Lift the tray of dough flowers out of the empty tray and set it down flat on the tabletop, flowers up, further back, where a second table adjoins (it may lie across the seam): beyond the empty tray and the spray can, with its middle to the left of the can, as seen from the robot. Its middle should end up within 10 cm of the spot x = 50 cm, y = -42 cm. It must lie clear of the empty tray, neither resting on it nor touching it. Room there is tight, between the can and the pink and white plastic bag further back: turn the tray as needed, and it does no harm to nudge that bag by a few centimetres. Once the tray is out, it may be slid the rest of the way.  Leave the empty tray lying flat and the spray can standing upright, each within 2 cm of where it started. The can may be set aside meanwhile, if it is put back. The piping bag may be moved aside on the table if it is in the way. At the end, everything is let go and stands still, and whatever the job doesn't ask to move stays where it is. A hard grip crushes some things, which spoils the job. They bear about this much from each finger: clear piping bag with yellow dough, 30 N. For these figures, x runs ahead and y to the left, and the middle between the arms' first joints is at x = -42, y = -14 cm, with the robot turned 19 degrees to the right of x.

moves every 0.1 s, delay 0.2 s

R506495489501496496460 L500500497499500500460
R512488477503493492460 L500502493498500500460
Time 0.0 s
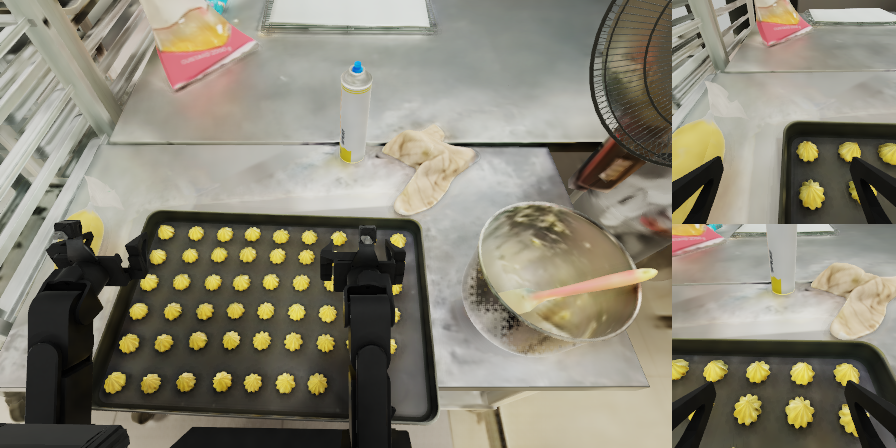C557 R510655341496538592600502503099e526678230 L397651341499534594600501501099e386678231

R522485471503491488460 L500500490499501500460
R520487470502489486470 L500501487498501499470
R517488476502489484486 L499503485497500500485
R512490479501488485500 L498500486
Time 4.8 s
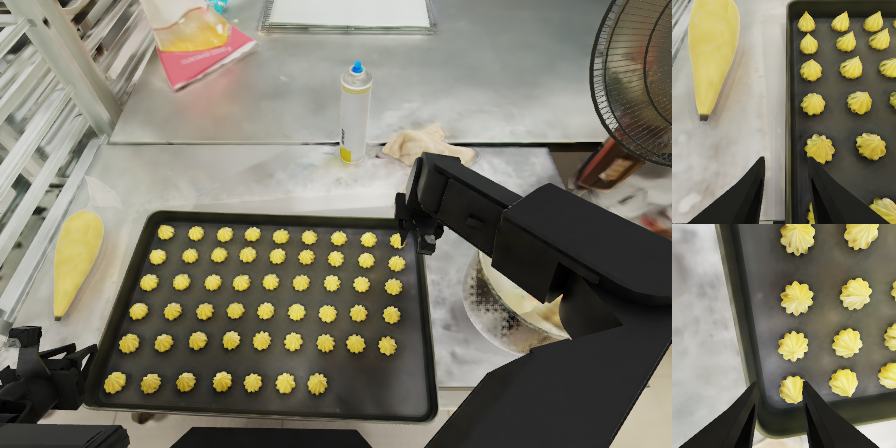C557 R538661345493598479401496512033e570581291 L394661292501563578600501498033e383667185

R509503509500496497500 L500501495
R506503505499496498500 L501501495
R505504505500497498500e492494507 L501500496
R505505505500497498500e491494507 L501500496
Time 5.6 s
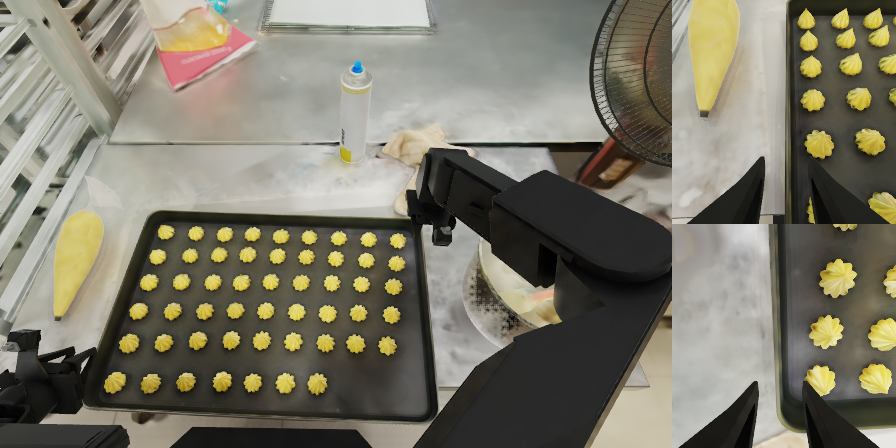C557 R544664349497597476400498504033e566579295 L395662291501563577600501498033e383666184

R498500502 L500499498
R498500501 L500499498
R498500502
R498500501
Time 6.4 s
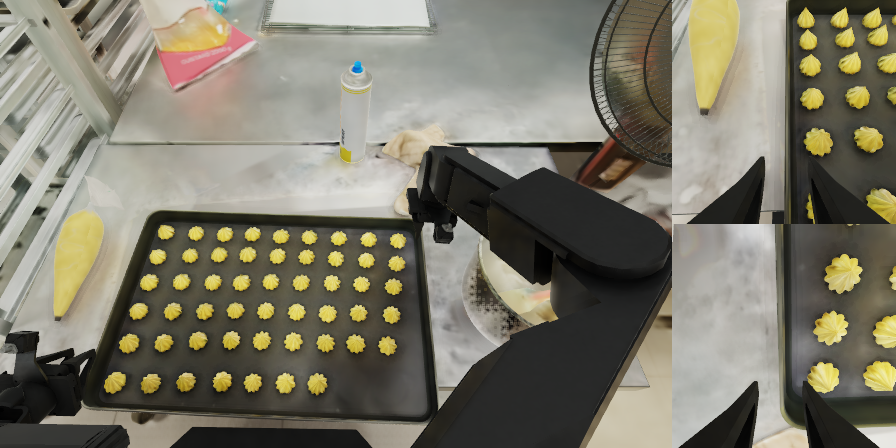C557 R544664350498597477400499504033e565579296 L395661290501563577600500499033e385666182

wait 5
R500512500 L500512500
R500525501 L501525499
R501527499 L500532497496500500500
R502528493 L498530498495500500500
R503519495 L499519501
R502513496 L500516499
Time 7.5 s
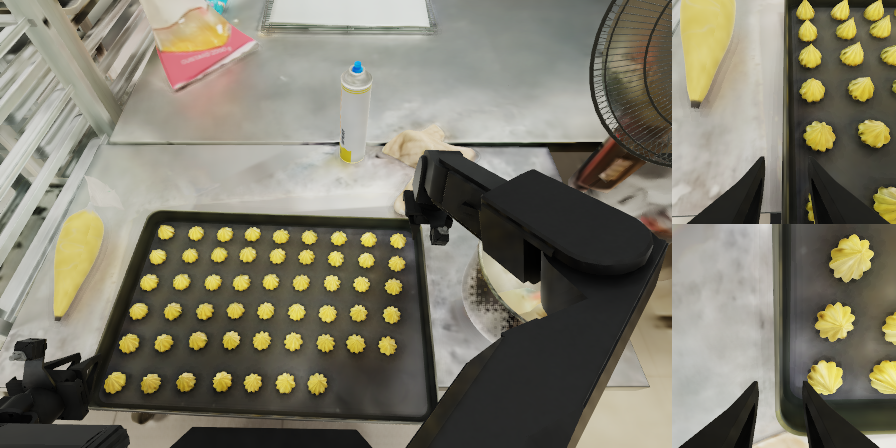C557 R544670351499598478400499502033e563581297 L395667290502562579600499498033e386664178

R501511496499501500466 L500512499497500501466
R500510495498500500466 L501509500498500500466
R500509495498500500481 L502507501499500500482
R502509495498501500493 L500508500498499500494
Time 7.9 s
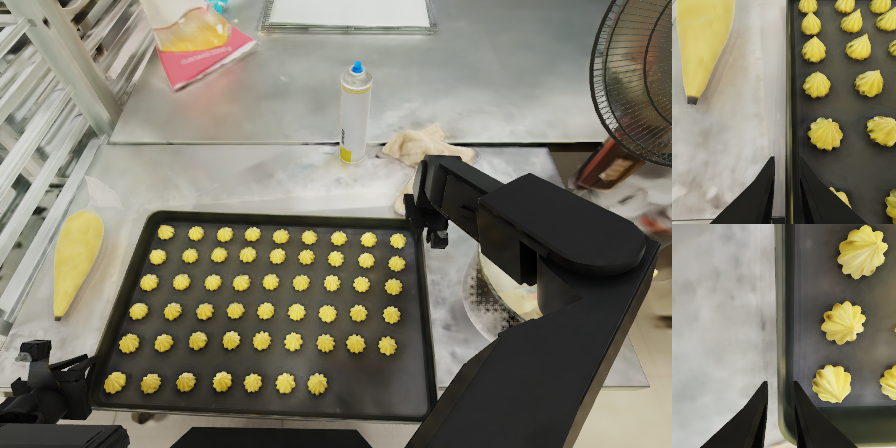C557 R544671352499598479400499502008e563582298 L395669290502562578600500497006e386663178

R502509495498501500493 L500508500498500500494
R502509495498501500493 L500507500498500500494
R502505495 L500504500
R502501495 L500500500
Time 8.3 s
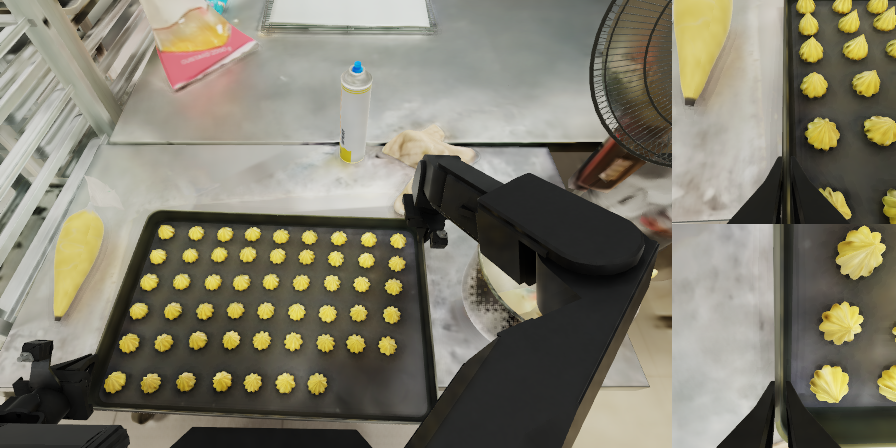C557 R544671352499598479400499502008e563582298 L395669290502562578600500498006e387664178

R502493495 L500491501
R501484496 L500482501
R501473498 L499470501
R498463501 L500460502504501501494
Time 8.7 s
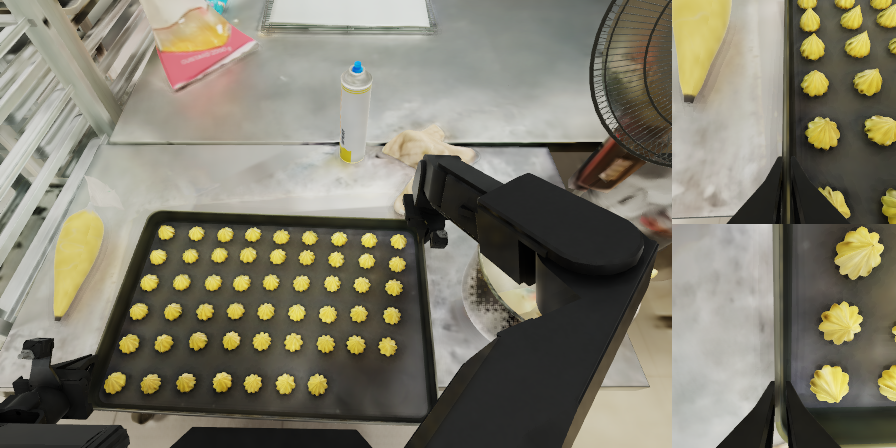C557 R544670351499597476400500503008e563581297 L395669289501566575600500499006e386665180

R499468504503499501493 L500463506507501502494
R499479506504500501493 L499471508509501502494
R498488503 L499479505507501502494
R499490502 L499480504507501502494
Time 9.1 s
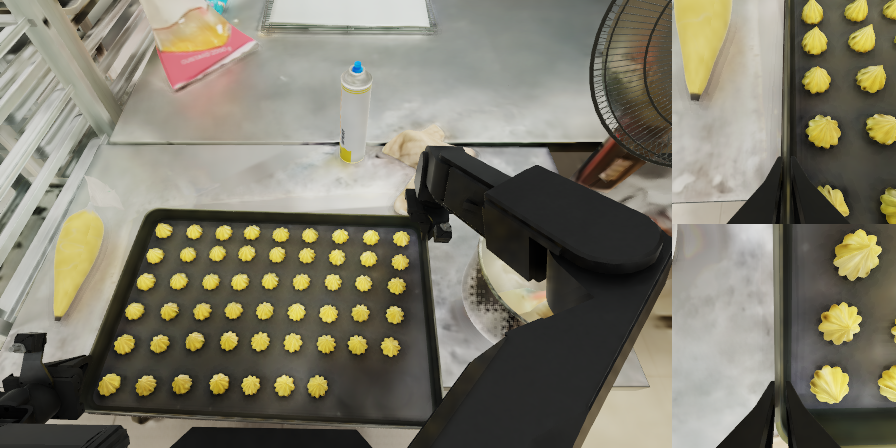C557 R544664350501597475400501503008e564578297 L395664288502569573600499499006e385666183

R499490503 L500480504507501502494
R499490503 L499480504506501501494
R499491503 L499483504505501501494
R499493503 L500488504504500501494e503503504
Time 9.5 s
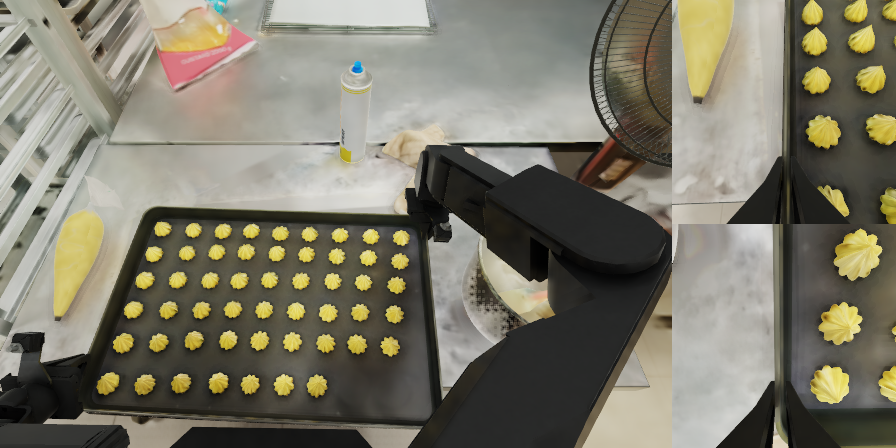C557 R544663350500597476400501503008e564578296 L395662288502567574600499498006e385666183

R499497501 L500494501e506502501
L501497500
hold
hold
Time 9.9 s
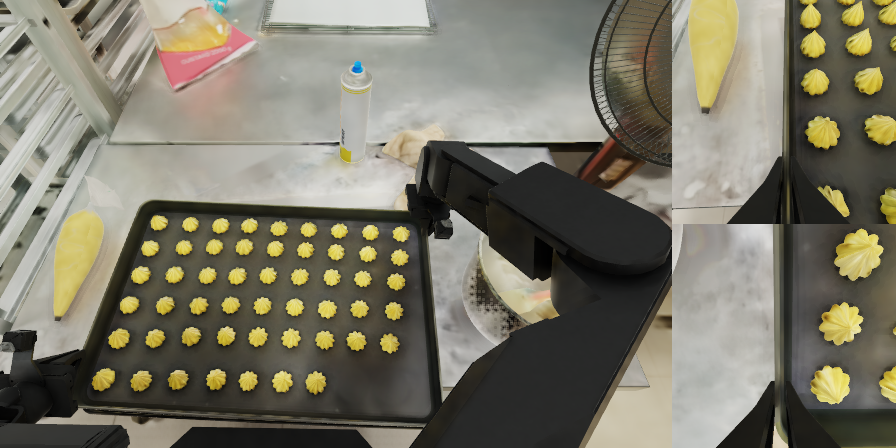C557 R544662350500597477400501503008e564577296 L395660289501565576600500498006e385667184

hold
hold
hold
hold
hold
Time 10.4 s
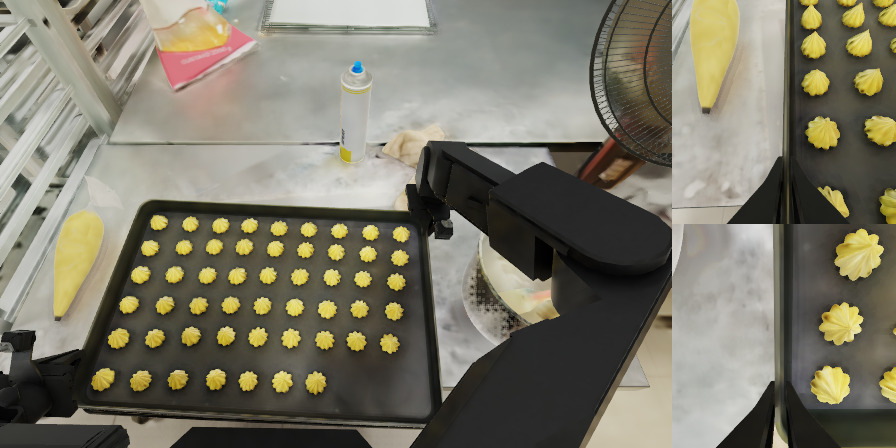C557 R544662350500597477400501503008e565577296 L395659289501565576600500499006e384668187

R500495504500501501493 L497495513500502500494
R501490507500503501493 L494490525500504500494
R502489511501505501493 L492490537502506501494
R502491511501505501493 L491499539500505502494
R503497508500504500493 L492506529497504501494
R504498507500505500493 L493509530497504501494e472498533
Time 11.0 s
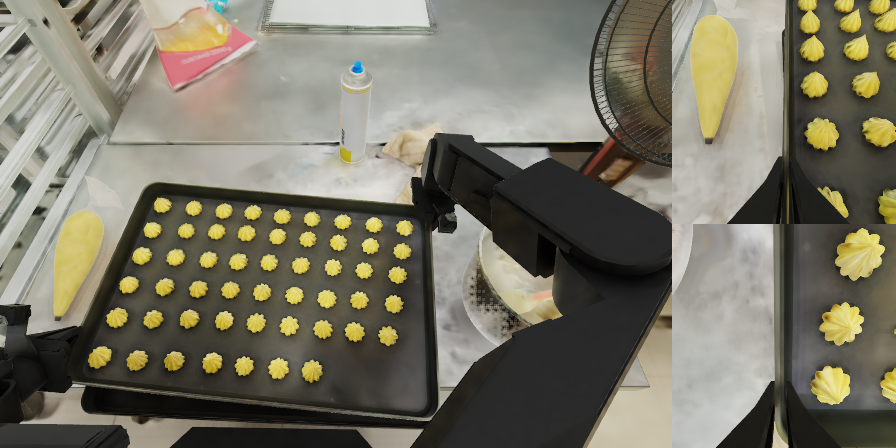C557 R546658352497597477400499509008e565576295 L393653301506562578600500492006e377671201

R504499508500505500493 L493510534497505501494e469495535
R504499507500505501493 L494510534496505501494
R503500507500505501493 L494511534496504501494
R503502506500506501493e493499506 L494513535496505501494
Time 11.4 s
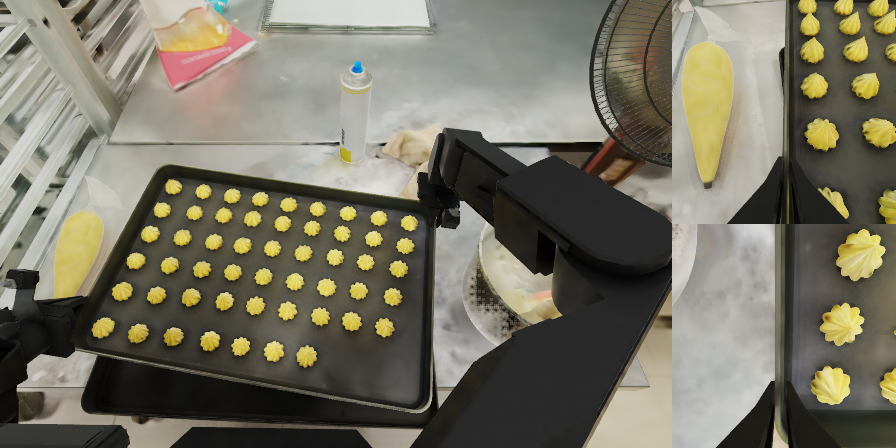C557 R548657354496597478401499515008e564576296 L392652313511561578599500486006e369671215

R502503506500506501493e493499506 L493513534496505501494e472487530
R502500507499504499493 L493513534496505501494e470484530
R499499509500504499493 L492512535496505503494
R498500509500504499493 L491512534496503502494
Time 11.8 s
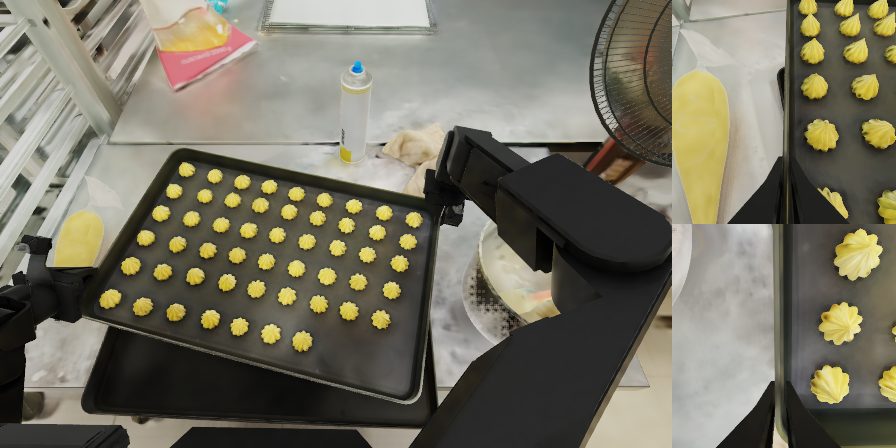C557 R550658355492597478403497523008e564576296 L392652326518561577598500478006e362669228

R497501509500504500493 L491513534496504501494
R495502509500505501493 L489513536496504501494e481483528
R494503509500504501493 L488512534496503501494e480482527
R494506508499504501493 L489513533495503502494
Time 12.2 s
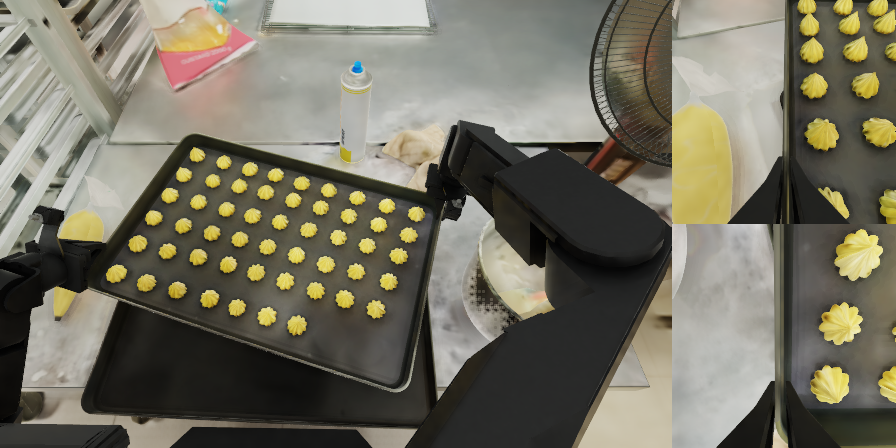C557 R551657358491597479405498530008e562576298 L391652340523561576596500471006e357665240

R495508508499504501493 L491517535495504502494
R496507507499504501493 L491516533495503501494
R496511507499504501493 L492519529495502501494
R496514507500504501493 L493523529496502501494
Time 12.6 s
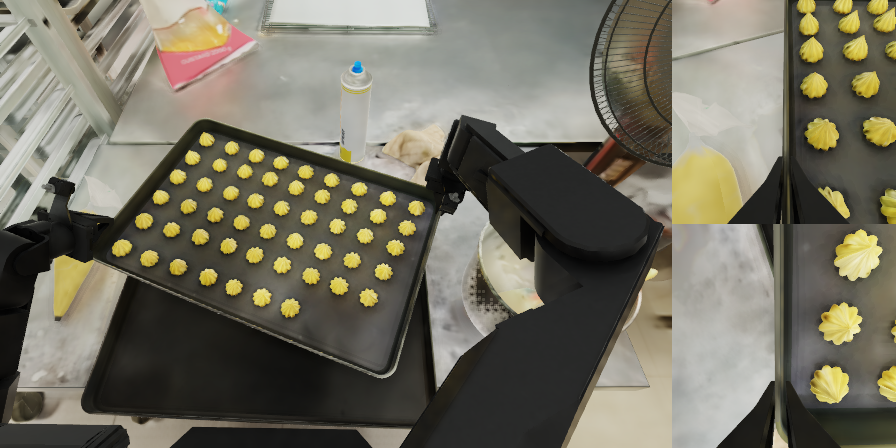C557 R551657360489597480407497536008e560577299 L390653353527562574593501464006e353660250

R496518505499503501493 L493526521495501501494
R496518503 L493528512494500501494
R495518502 L493527505495499500494
R495515502 L493523503496499500494
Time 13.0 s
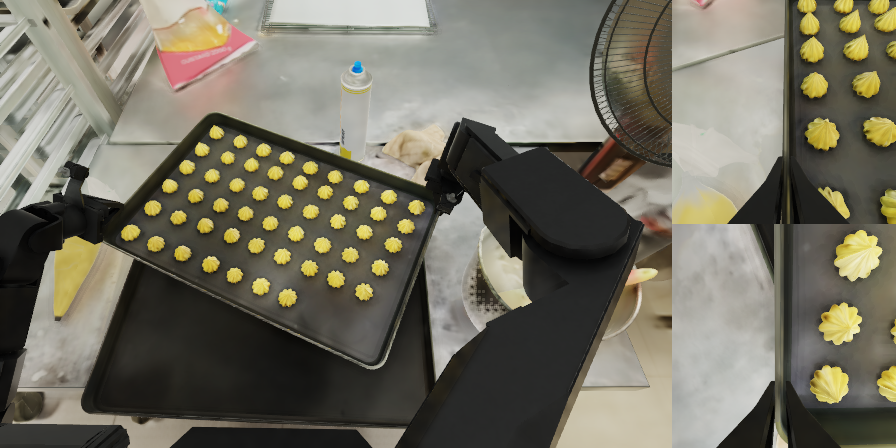C557 R552661362488597480408497539008e558580301 L390657361530562572592501461006e353657257

R496510501500501501518 L494518501496499500528
R496507500500501501518 L495515499496499501528
R497507500499500501514 L495515498496499501521
R500508498 L495518497495499501500
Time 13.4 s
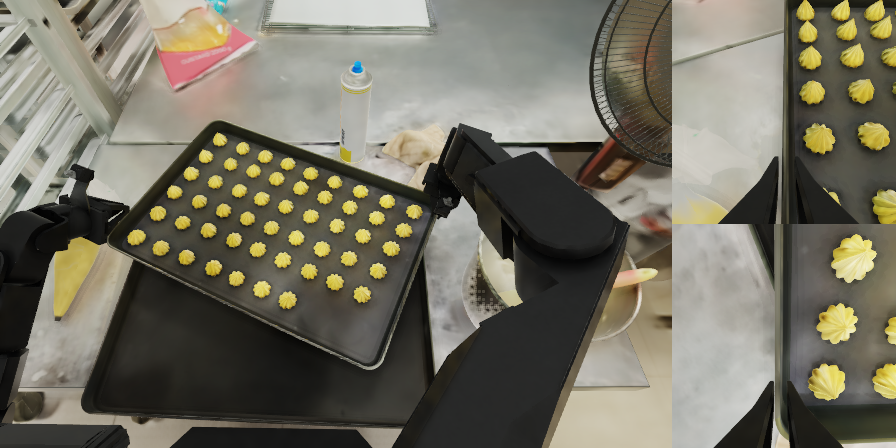C557 R551663363487597481408495540022e557582302 L390658362531561573592501460029e353657257

R500508498 L495519496495499501500
R500508498 L495518496495499501500
R499506499 L495516497496499501500
R497507495502500505500 L495503498496499500500
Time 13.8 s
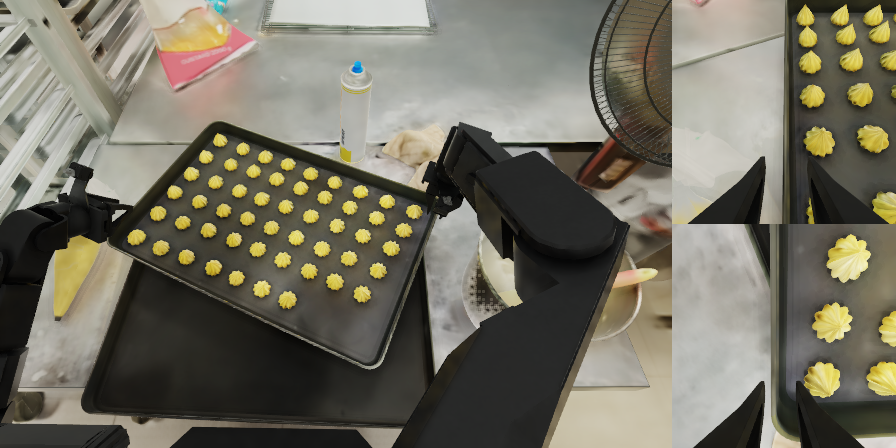C557 R550663363487597482408495539023e558582301 L390658363531561573592501460032e353657257

R495508491504500511500 L496491497497499500500
R494512487505500515500 L498473500501498500500
R497518485505500515500 L499460502504497499500
R498515488502499509500 L500453502509495498500
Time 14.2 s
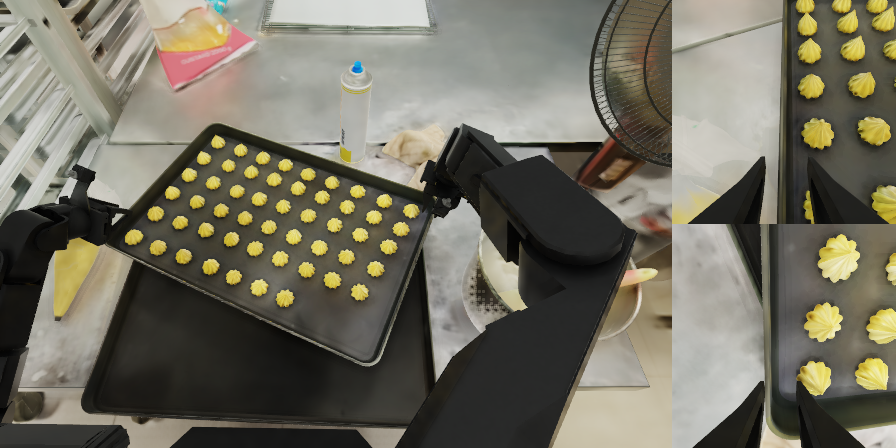C557 R548664364474596489410480539024e561583299 L388660361528567569593500463032e353657258

R501507492 L499460500509494498500
R501500498e499495500 L502471498507495499500
R501500498e499494501 L503480499505497499500
R506499497499500498475 L502482498504497498500
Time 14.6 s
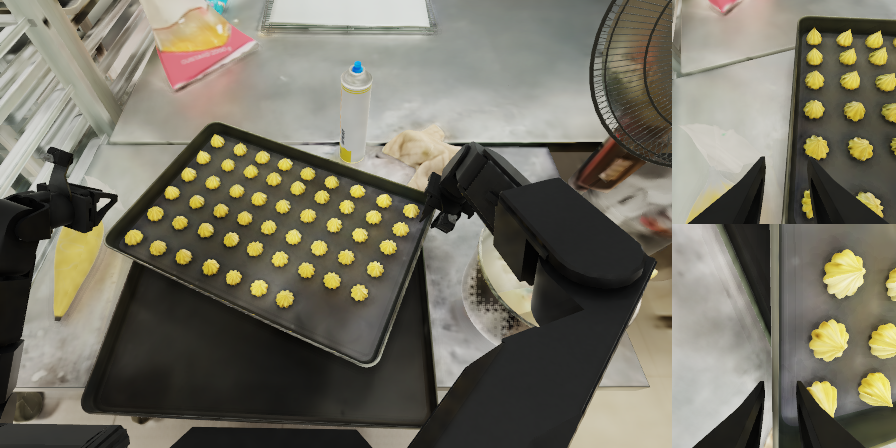C557 R545668361464593491412470538024e565586296 L387646361523560576596501471032e354656259

R503495501501500499475 L498482498504496499500e497498500
R501496501501500499489 L500482498505497499500e496497500
R501497500501500500492 L500485497504498500500
R501496502501500500492 L499487497504498501500
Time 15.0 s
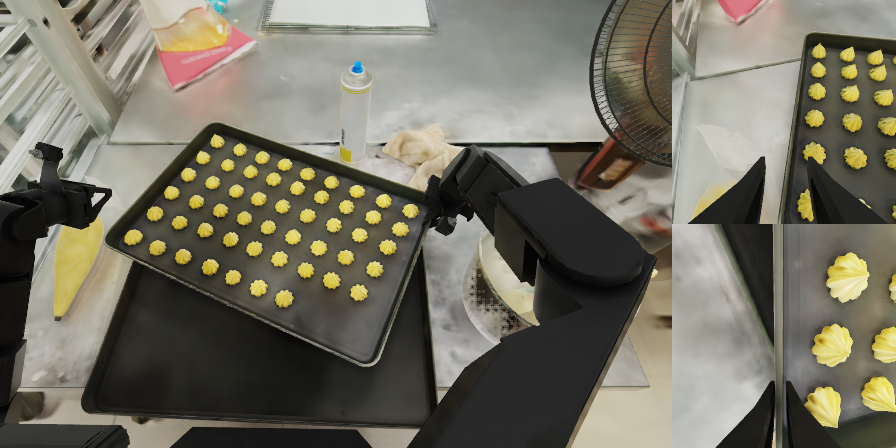C557 R546669360466593489412472538008e565586296 L387642361521557580597499476032e355657260

R502497501500500500492 L498487497504498500500
R502497502 L499488497503498500500
R501498501 L499490498503498500500
L499492498
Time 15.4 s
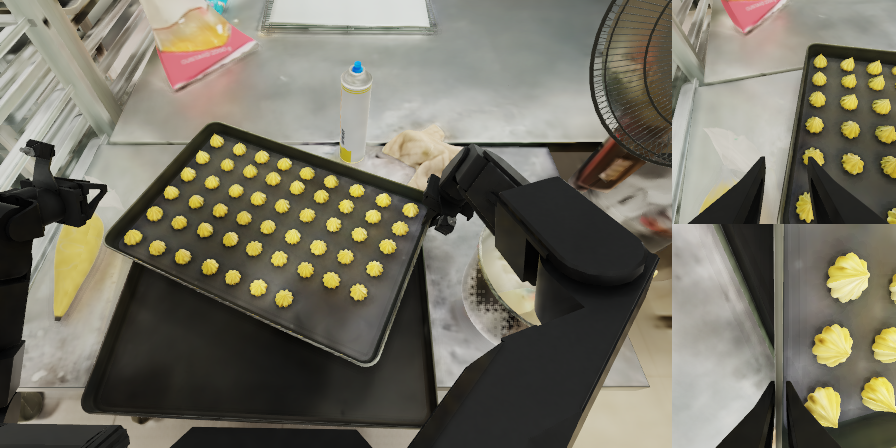C557 R546668360466594490411472537008e565585296 L386639360518554582598500479032e355657260

L500494498e496497500
L500495499
L500496499
L501497499
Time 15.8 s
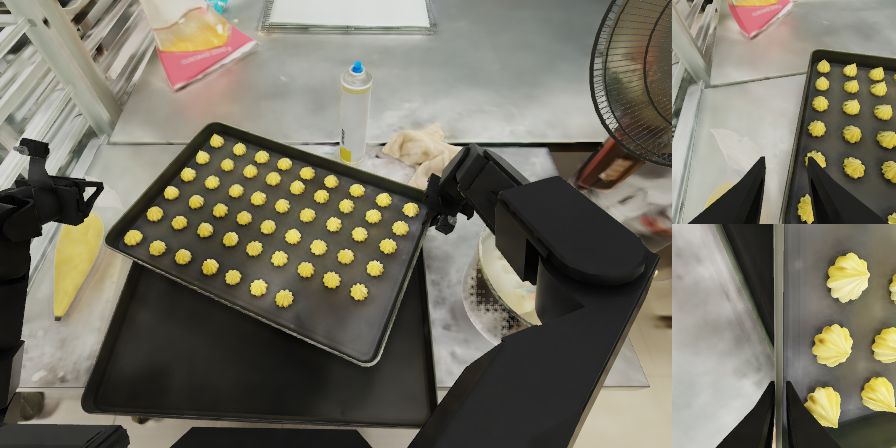C557 R546668360466594490411472537008e565585296 L385637360517553583598499481032e355657260

L501497498
L501497499
L500498499
hold
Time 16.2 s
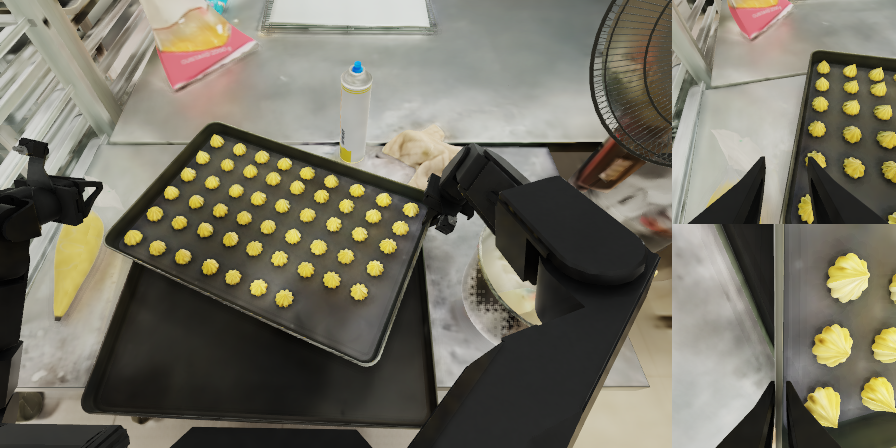C557 R546668360466594490411472537008e565585296 L385637360516553583598500481032e354657259

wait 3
R500490498499502497492
R499480496498504495492
R492473493499506494492
R490474487498509493492
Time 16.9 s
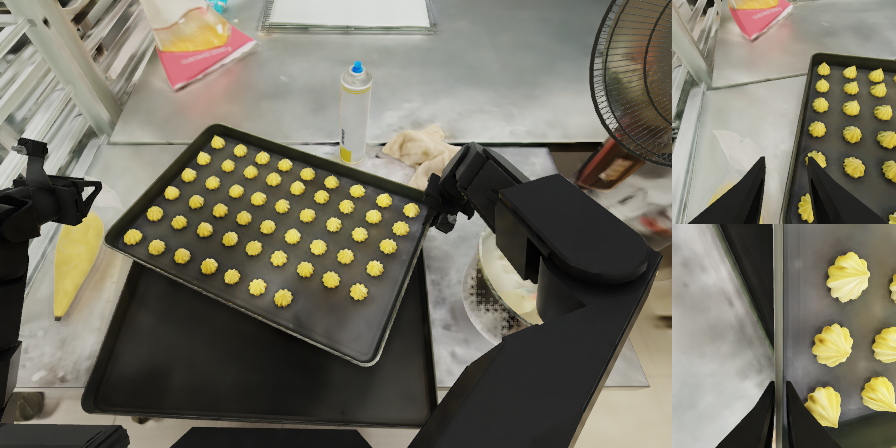C557 R546665359469594487412476540009e565582296 L385637360516552584598501481032e354656259

R484479480498510494492
R479485476498510495492
R483492481499506497492
R478495484500506499492
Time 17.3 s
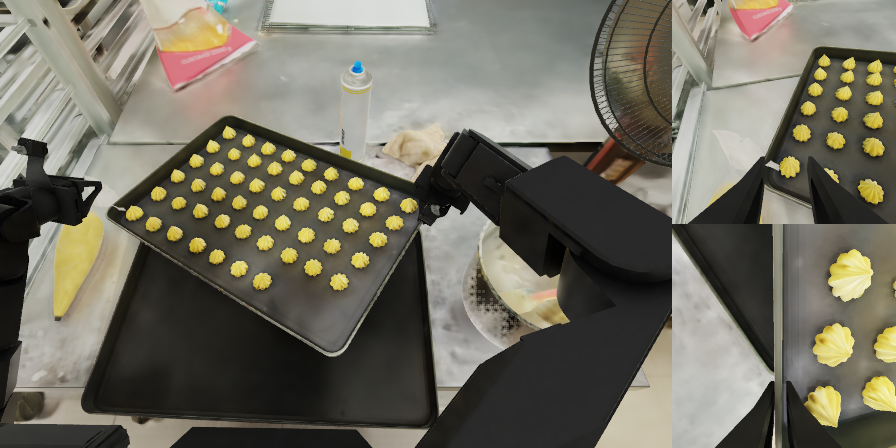C557 R540656352476596488418487556009e567575293 L385636360516552584598501481032e354656259

R471496481500510499492
R474497483501507500492
R471502486500508502492
R467508487498512502493
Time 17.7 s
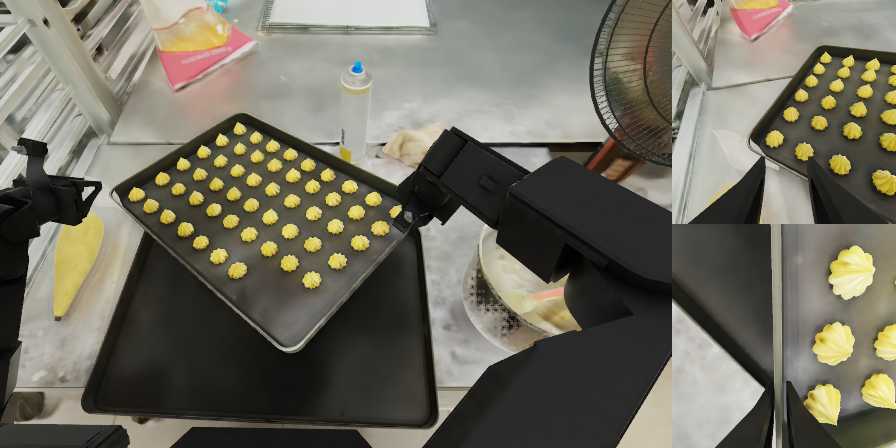C557 R531652348478597493425488565008e569575291 L385636360516552584598501481032e354656259

R472509490498508501493
R473508502498508502492
R467506510497511502492e484523517
R473508510497509502492e484514516
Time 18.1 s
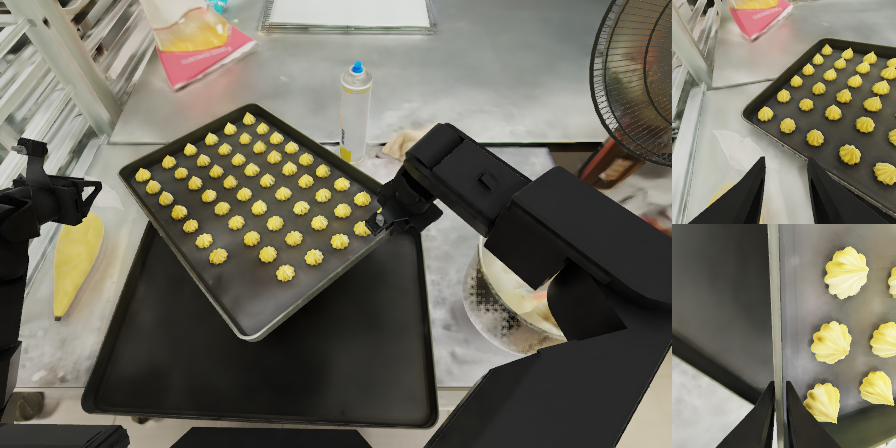C557 R523652346477597498437487577008e569582292 L385636360516552584598501481032e354656259

R477506510498511501492
R473507507498516500493
R471510506499518501492
R472510500498517500492e488484509
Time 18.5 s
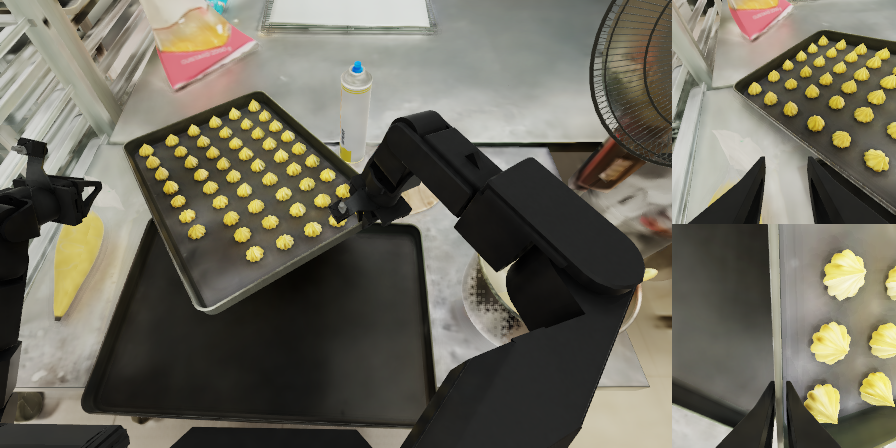C557 R509652349475597500451487586009e564585297 L385636360516552584598501481032e354656259

R473504493499514498492e490481507
R469501489500511497492
R477504488499506498492
R472502489499506499492
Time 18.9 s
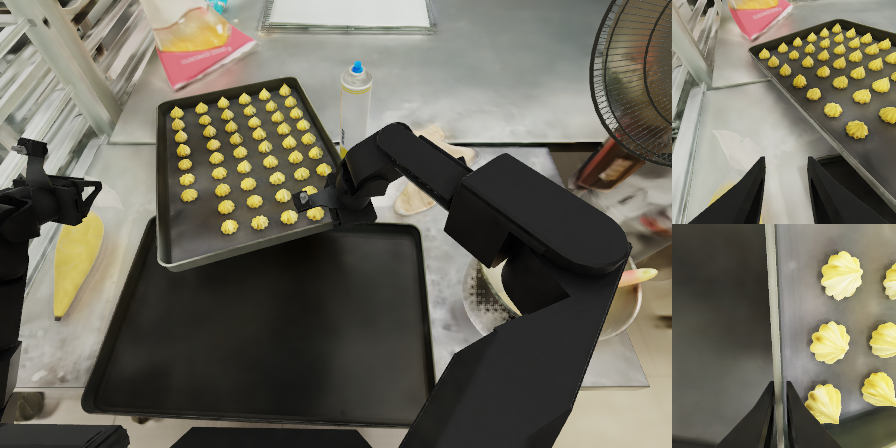C557 R496653349474596507476487596009e560583300 L385636360516552584598501481032e354656259

R465501490499510500492
R471502491500506499492
R471502492500506500492
R466502493499510500492
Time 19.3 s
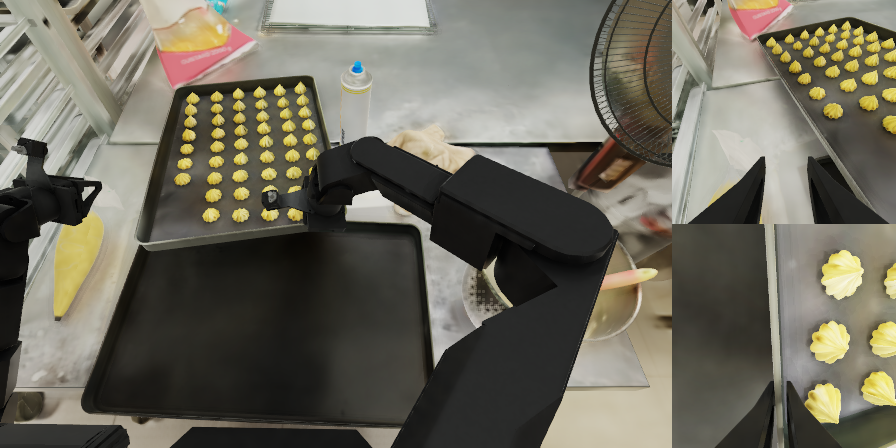C557 R485653347476597510488487598009e556583303 L385636360516552584598501481032e354656259

R473504495499507500492
R472506497499507500492e485515509
R467506499498511500493e480519512
R472506499498507501492
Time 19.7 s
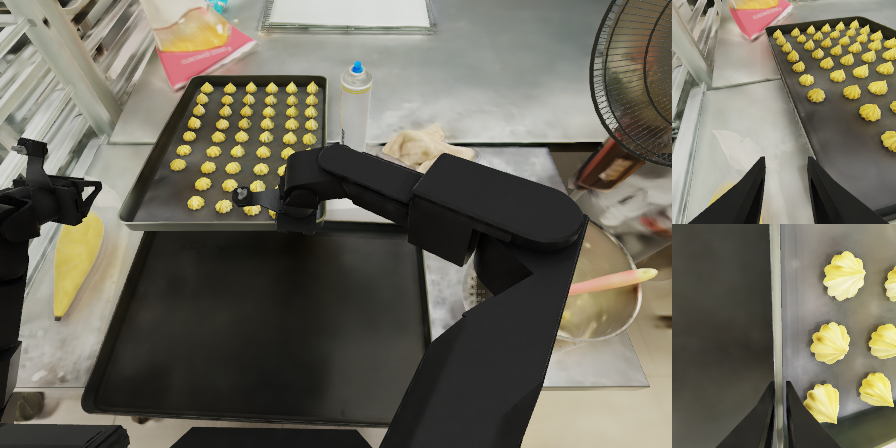C557 R475652348479597514503486599008e550584307 L385636360516552584598501481032e354656259

R474505504498506502492
R470505511498511502493
R468505519498512502493
R474506522498510501493
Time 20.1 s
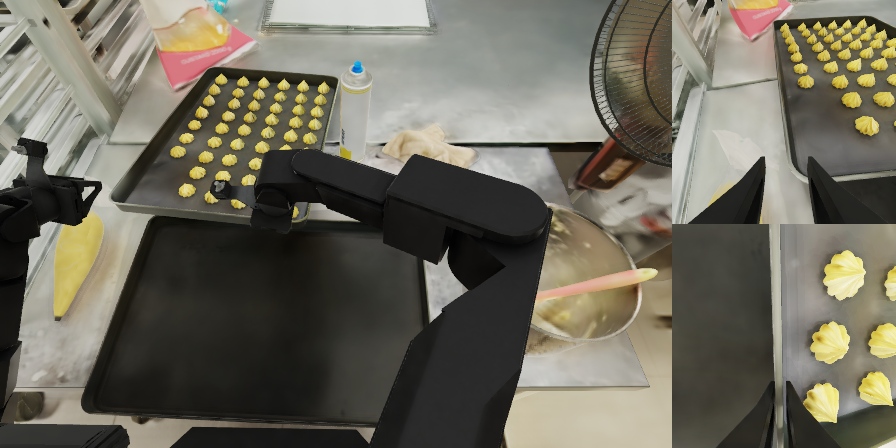C557 R464653351481597517516486598008e542586310 L385636360516552584598501481032e354656259

R483507526499510501493
R487508529499510501493
R491509530499509501493
R491509531499509501493
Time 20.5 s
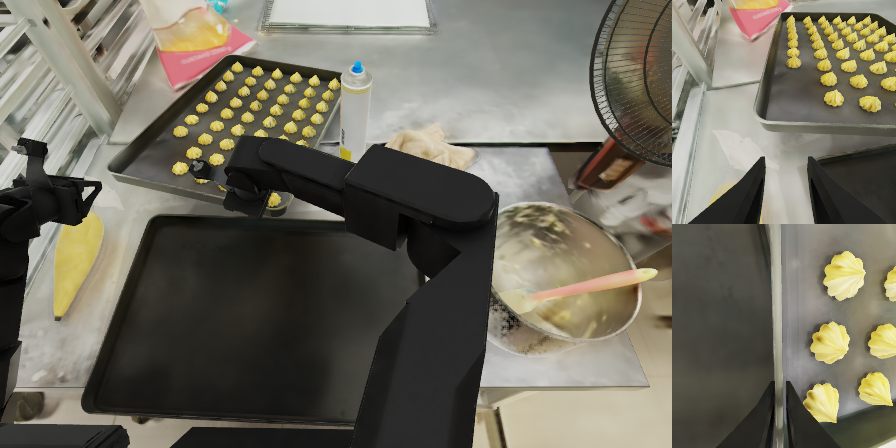C557 R456653361483597520527485595008e530587315 L385636360516552584598501481032e354656259

R494511530499508501493
R496513529499507501493
R498517527500506501493
R498521525500506500493
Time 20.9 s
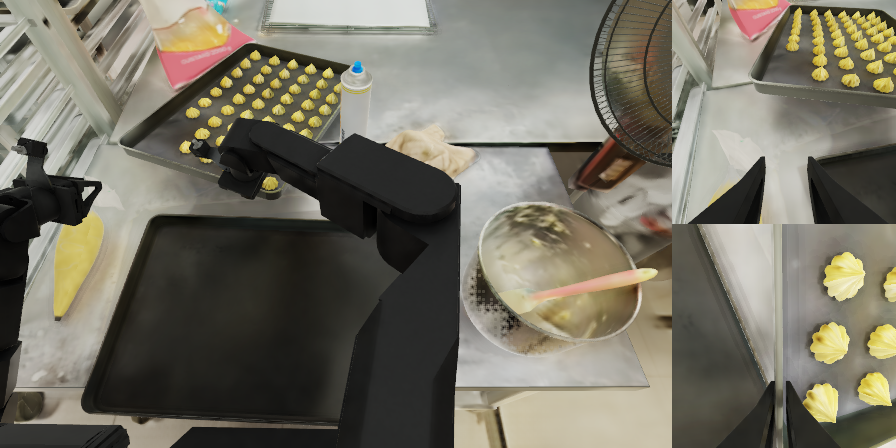C557 R453654373485596523535484592008e521588317 L385636360516552584598501481032e354656259

R500527519500505499493
R501531516502505498493e481522501
R503526506500503499493e491520500
R500524500499503500493
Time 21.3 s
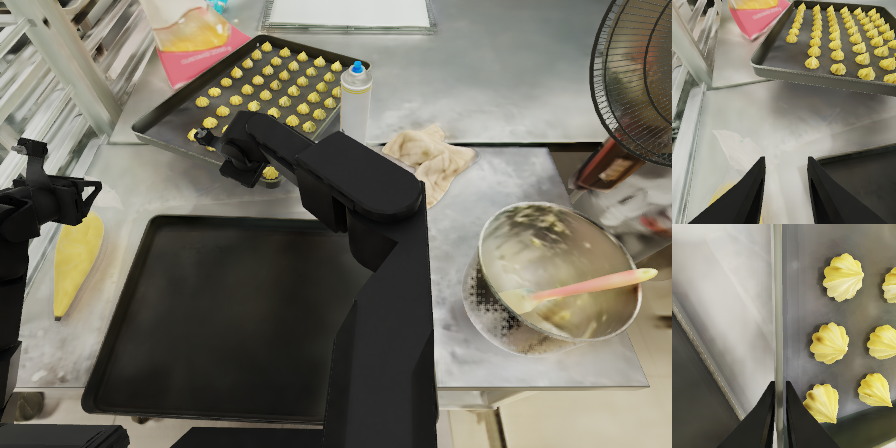C557 R452660383487595529539478589008e513591318 L385636360516552584598501481032e354656259

R499522500500502500493
R499525500501501499493
R500521497
R499519495
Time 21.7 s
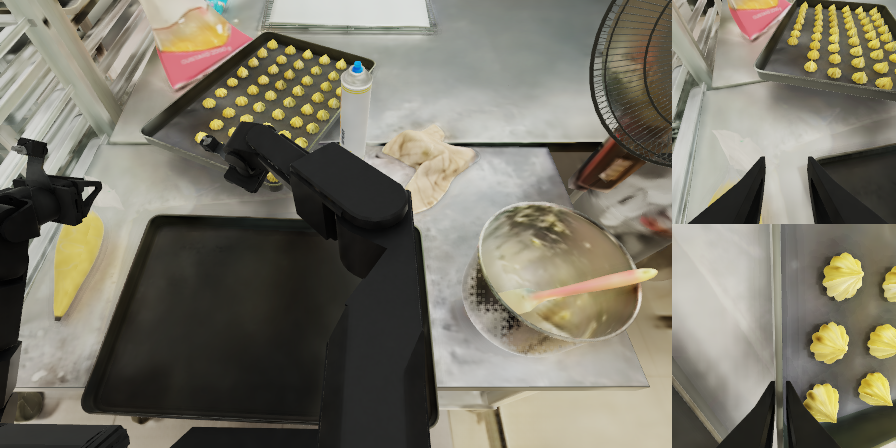C557 R453666385489594531541476588008e510595318 L385636360516552584598501481032e354656259

R499519495499501499493
R499519495
R499519494
R500517495499500500493
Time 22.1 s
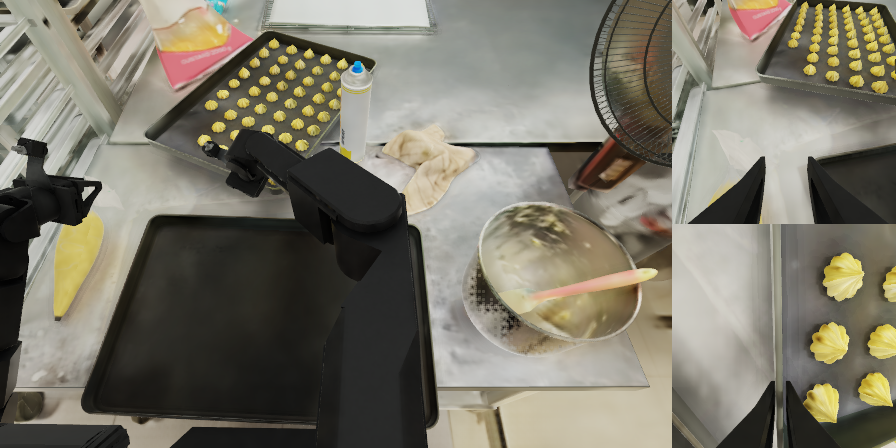C557 R453670385490594533541474587008e509597318 L385636360516552584598501481032e354656259

R500519495
R500519494499500499493
R499514494499500499518
R498512494498500500518
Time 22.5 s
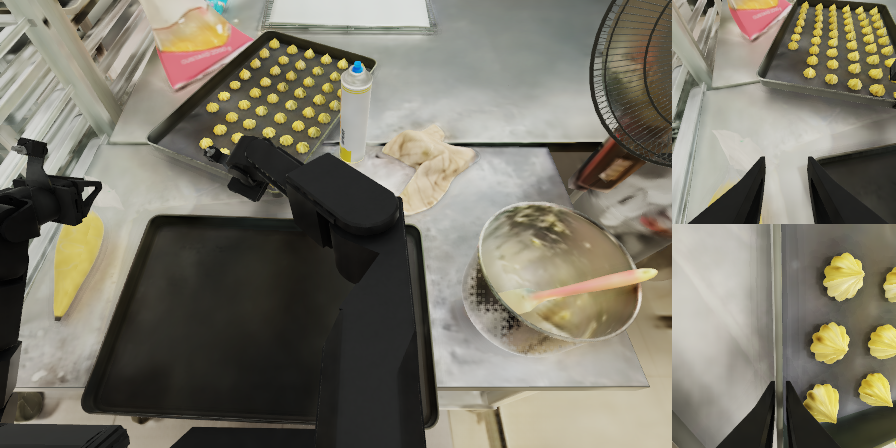C557 R453672386491593534541472587008e508598318 L385636360516552584598501481032e354656259

R498511493498500500514
R498511493
R497510492
R497510492
